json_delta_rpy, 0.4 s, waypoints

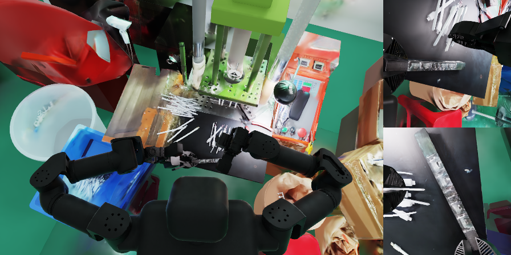R 367 -107 26, 25 18 -95, 34 91 26, 1. L 291 12 23, 4 -76 -64, -100 -6 0, 17. Camera 2 2 1146, 37 2 -93, 0 -100 -2

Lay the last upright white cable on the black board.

{"right": {"position": {"x": -0.6, "y": -0.5, "z": -1.2}, "rotation": {"roll": -0.2, "pitch": 0.1, "yaw": 0.1}, "grip": 0.38}, "left": {"position": {"x": 0.8, "y": 0.2, "z": -0.1}, "rotation": {"roll": -0.2, "pitch": -0.1, "yaw": -0.5}, "grip": 0.39}}
